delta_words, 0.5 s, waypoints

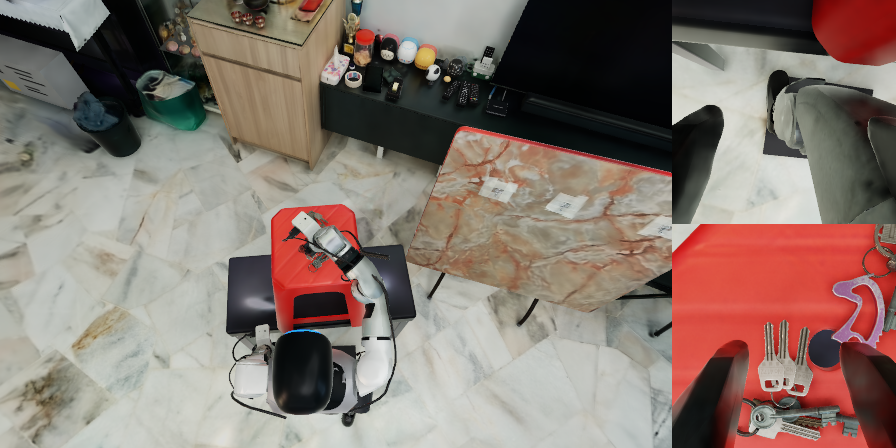R -69 986 466, -37 88 30, 64 1 77, 44. L -228 1425 261, 3 90 43, 99 -10 14, 76. Camera 1529, 1 88 48, 100 -1 0

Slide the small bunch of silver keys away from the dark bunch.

R right 7 down 23 near 9 tipaway 0 open 6
